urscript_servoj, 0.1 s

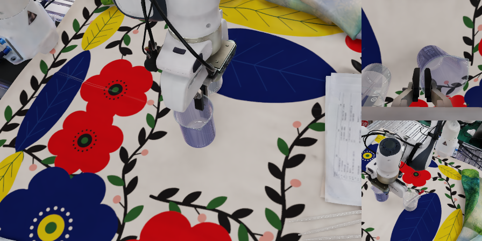R joints -1 21 -5 -121 -11 141 47, 578 -84 115, -1 -14 -99, 0 -99 14, 6. Camera 852 -462 787, -37 40 -84, 88 44 -17
servoj([-0.0222, 0.3607, -0.0874, -2.1038, -0.1880, 2.4617, 0.8213])
rq_move(235)

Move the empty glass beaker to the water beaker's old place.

servoj([-0.0033, 0.2722, -0.0907, -2.2314, -0.2153, 2.5023, 0.8617])
rq_move(255)
